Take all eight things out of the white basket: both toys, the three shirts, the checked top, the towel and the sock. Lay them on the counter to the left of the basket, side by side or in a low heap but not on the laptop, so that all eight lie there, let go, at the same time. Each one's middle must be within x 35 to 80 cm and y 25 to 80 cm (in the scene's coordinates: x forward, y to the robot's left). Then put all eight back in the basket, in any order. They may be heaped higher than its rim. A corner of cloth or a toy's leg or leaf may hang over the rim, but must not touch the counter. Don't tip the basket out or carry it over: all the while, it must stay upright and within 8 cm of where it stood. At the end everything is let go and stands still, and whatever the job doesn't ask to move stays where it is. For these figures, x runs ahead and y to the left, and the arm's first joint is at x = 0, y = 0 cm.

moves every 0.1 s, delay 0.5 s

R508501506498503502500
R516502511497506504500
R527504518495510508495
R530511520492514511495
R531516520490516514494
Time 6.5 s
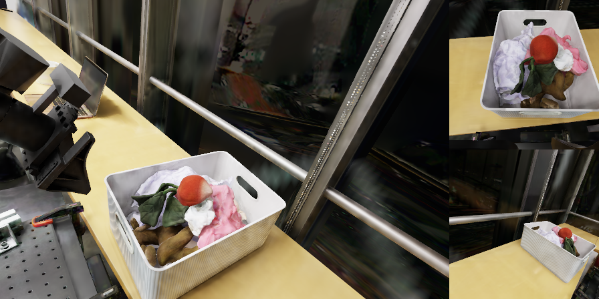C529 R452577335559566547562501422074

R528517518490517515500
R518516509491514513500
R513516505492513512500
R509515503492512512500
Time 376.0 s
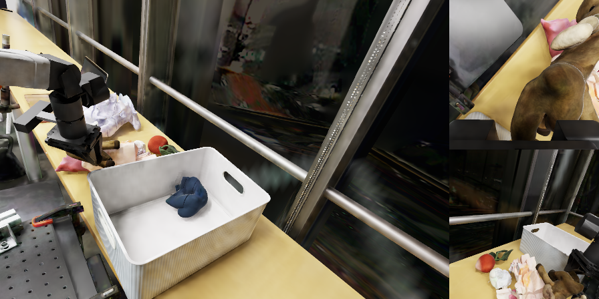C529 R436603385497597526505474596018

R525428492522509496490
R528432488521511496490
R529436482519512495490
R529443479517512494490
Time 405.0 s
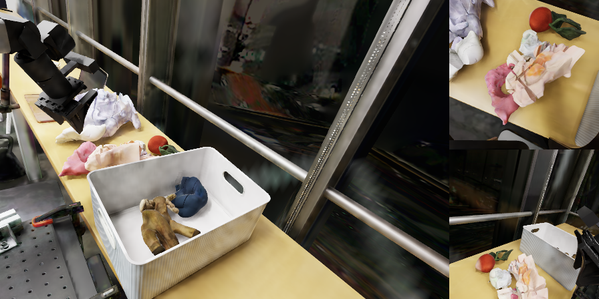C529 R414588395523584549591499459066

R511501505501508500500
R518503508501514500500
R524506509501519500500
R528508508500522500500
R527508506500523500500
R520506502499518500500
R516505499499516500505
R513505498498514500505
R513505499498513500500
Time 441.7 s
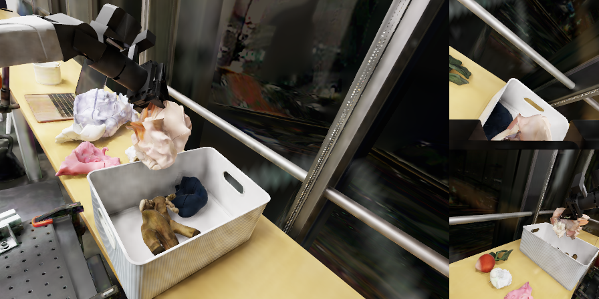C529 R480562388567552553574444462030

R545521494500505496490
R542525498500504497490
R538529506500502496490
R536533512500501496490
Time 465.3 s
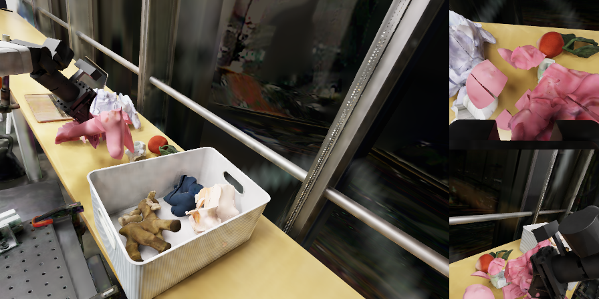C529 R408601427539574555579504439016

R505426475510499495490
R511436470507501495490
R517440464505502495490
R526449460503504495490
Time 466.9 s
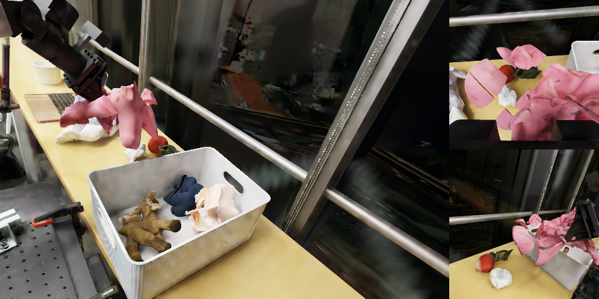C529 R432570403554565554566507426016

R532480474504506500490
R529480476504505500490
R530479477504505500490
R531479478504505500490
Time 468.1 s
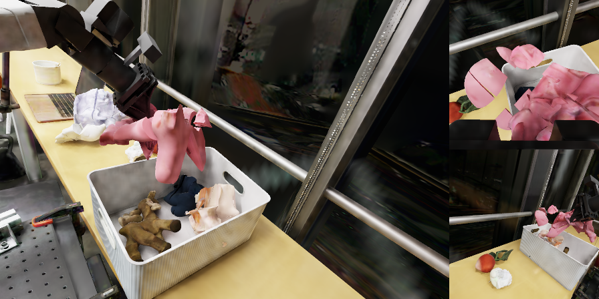C529 R469566380569563537539511409016

R513531506509498511490
R506531509508497510490
R501532510507496510490
R500528510507496508490
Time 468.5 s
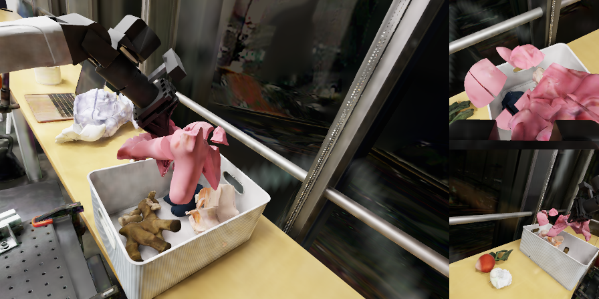C529 R483572374567567532531515406016

R501522509506497507490
R501517508506498505490
R502512507505498504490
R501510506505498503490
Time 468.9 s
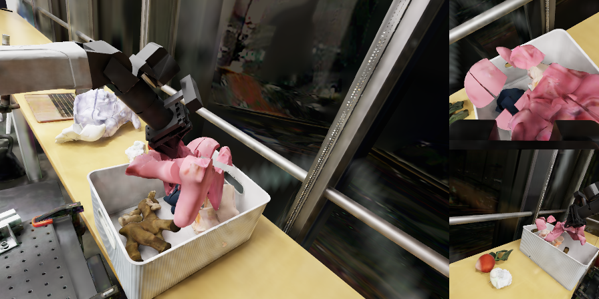C529 R486581373561572534528521406016

R501507505504498503490
R500507505504498503490
R500507504503498503490
R500508503503498503490
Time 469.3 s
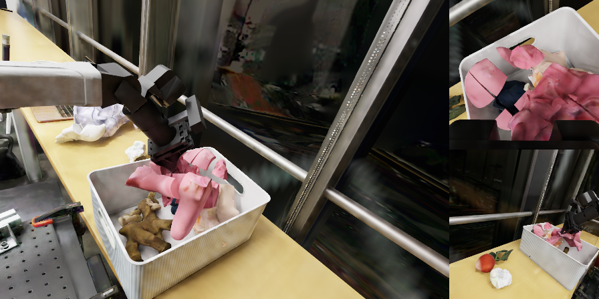C529 R487590374555575536527524407016

R500509503503499503490
R500508502503499503490
R500505503502499503490
R500502503502498502490
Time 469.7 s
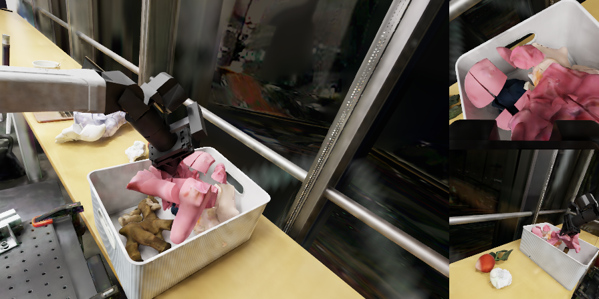C529 R487593374553576537527526407016

R500499503503498501490
R499496503503498501490
R500495503503499500490
R499495502503499501490
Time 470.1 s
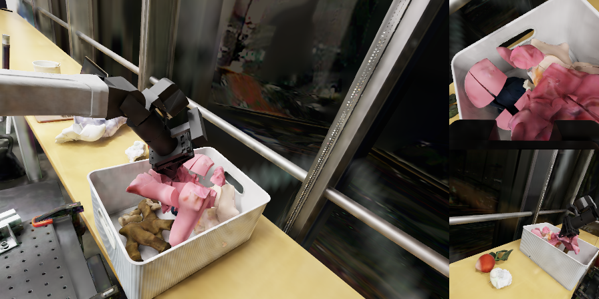C529 R487596374552577537526527407016

R500495502
R500495501
R500495501
R500496501
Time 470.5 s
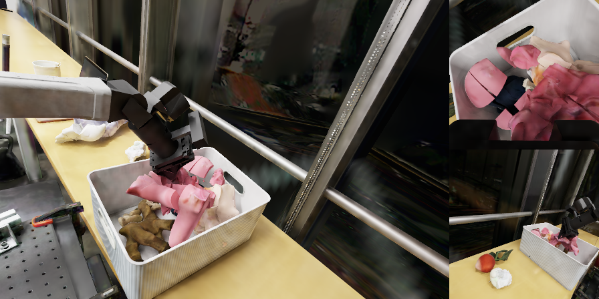C529 R487597375551577537526527407016

R500496501
R500496501
R500496501
R499504499
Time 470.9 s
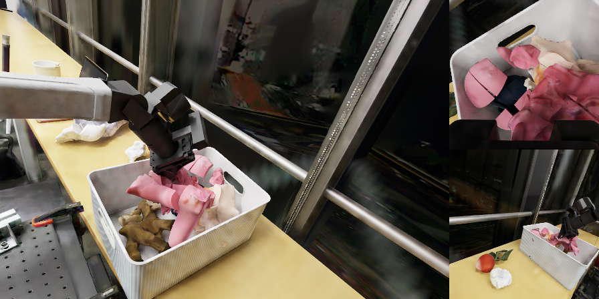C529 R487597375550577539526529408016

R498512497
R497519495
R495518493
R498507495
R500495497502500496490
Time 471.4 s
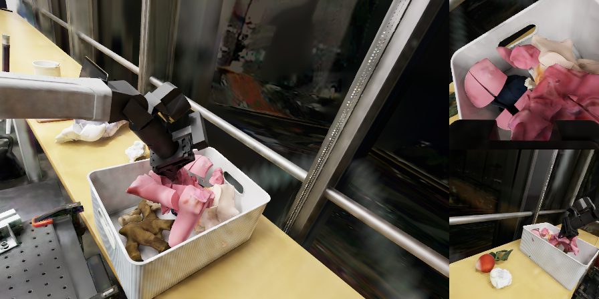C529 R487597375550577540526530408016

R501493496502500496490
R499497495501501497490
R498502494
R497504493
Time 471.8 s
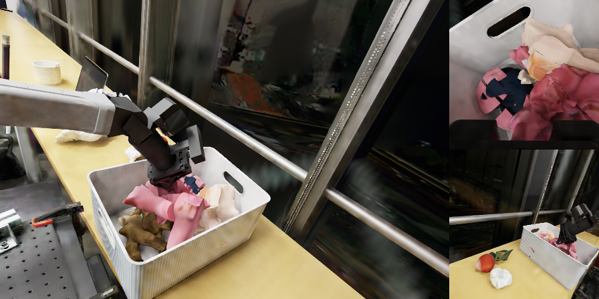C529 R486607374547579538526529408016

R497504493
R497503493
R497502493
R497501493
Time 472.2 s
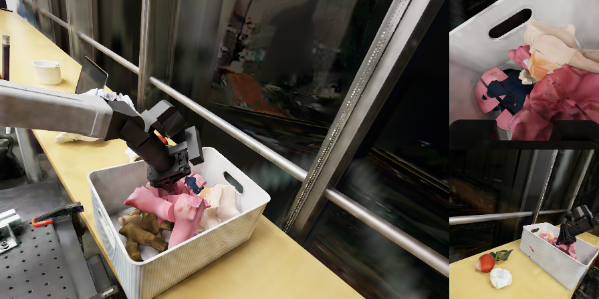C529 R486607374549577540527530408016

R496500492499500500540
R496500492499500500540
R496500492498501500534
R498498494499501500512
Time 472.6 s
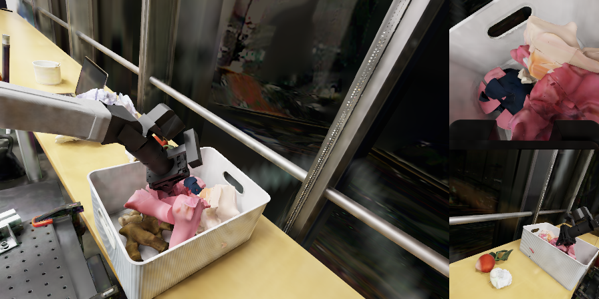C529 R486609374550576541527531409016

R499496496
R499497497
R500499497
R500501498
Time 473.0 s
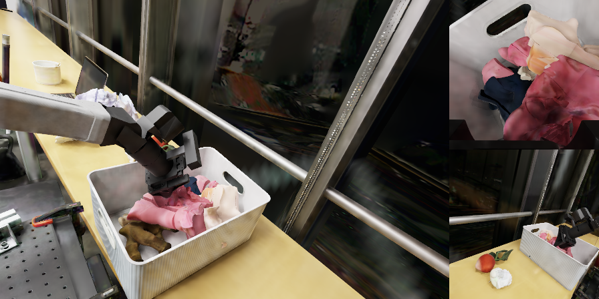C529 R485610373549577540527531409059

R499503498
R499503499
R499503499
R499503499
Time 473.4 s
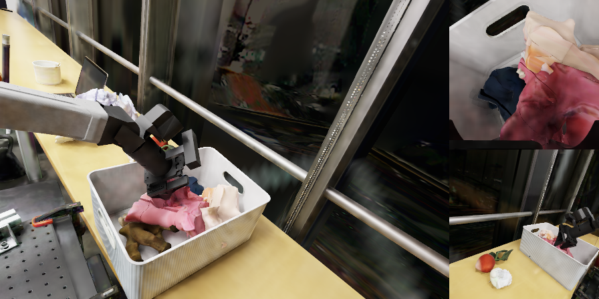C529 R485608373550576541527531409056

R499503499
R499502499
R499502499
R499502500
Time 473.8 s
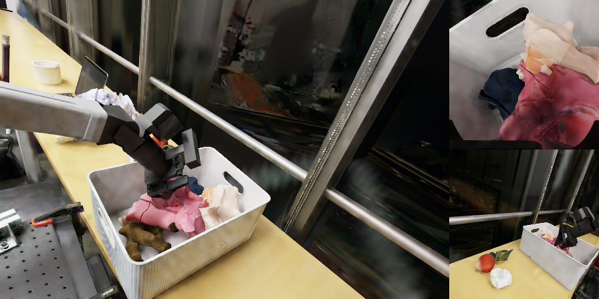C529 R485608373551576540527531409056

R499502500
hold
hold
hold
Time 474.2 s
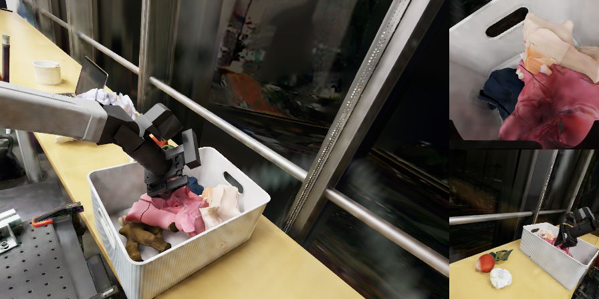C529 R485608373551576540526531409056

hold
R492490495
R485479489
R474461483
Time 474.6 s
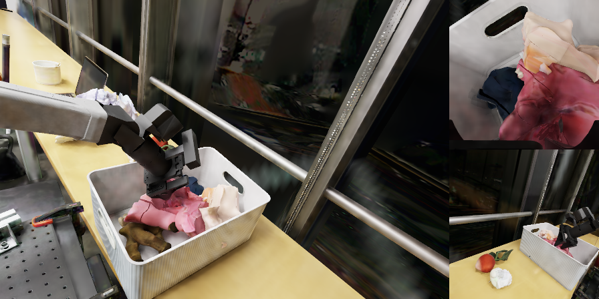C529 R485608372550577540526530408056

R468445482502499500500
R465434492505498500500
R463433502507497502500
R457441518508495505500
R450448529510493507500
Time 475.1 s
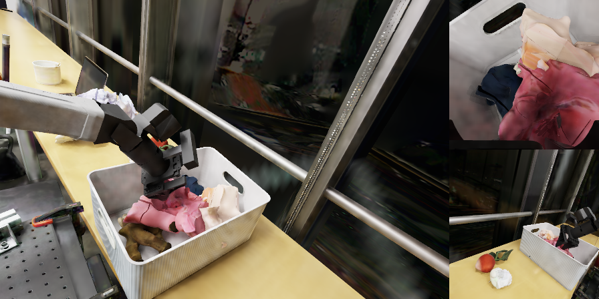C529 R483607370549578539526530408056

R446466531509491508506
R446480530508491509506
R450487528508491508500
R466491521507494506500
